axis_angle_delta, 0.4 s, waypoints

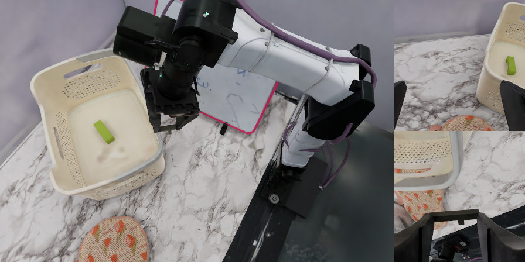R 299 -175 282, 28 11 -95, -68 -68 -28, 44. L 311 184 381, 96 -28 -6, -27 -96 11, 92. Camera 136 -8 754, 19 -35 -92, -87 -49 1

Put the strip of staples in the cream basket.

right position: 6.2 3.8 -2.1; rotation: -0.25 -0.10 0.96 2.5; gripper: 4.1
left rotation: -0.35 -0.92 -0.20 0.1
